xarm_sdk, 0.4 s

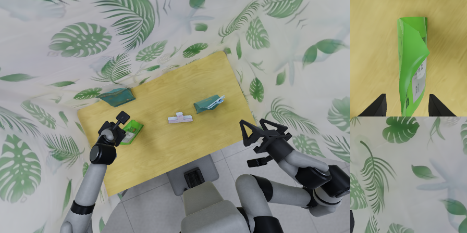R 281 -246 520, 78 5 -63, 28 86 42, 89. L 441 236 271, 12 -13 -98, -86 -51 -3, 31. Camera 365 -7 1031, 5 -3 -100, -37 -93 1
right.set_servo_cartesian([281.4, -246.4, 520.1, 146.4, 40.9, 138.4])
right.set_gripper_position(840)
left.set_servo_cartesian([440.7, 236.4, 271.4, -178.1, -9.8, -59.4])
left.set_gripper_position(294)

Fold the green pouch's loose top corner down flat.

left.set_servo_cartesian([449.5, 241.1, 272.3, -177.4, -10.2, -57.5])
left.set_gripper_position(291)
